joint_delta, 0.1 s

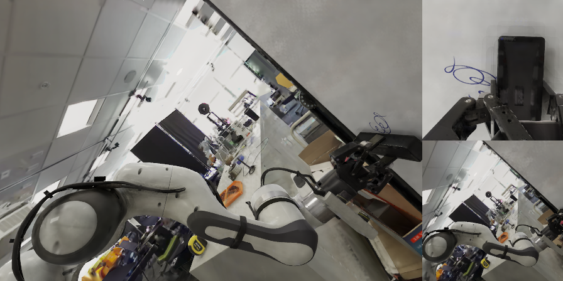R joints 3 40 -11 -113 -131 112 74, 710 -247 51, 65 -76 3, 4 -1 -100, 49. Camera 294 -439 383, 55 83 -7, 52 -41 -75

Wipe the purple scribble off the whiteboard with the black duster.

R494460493497500547459460
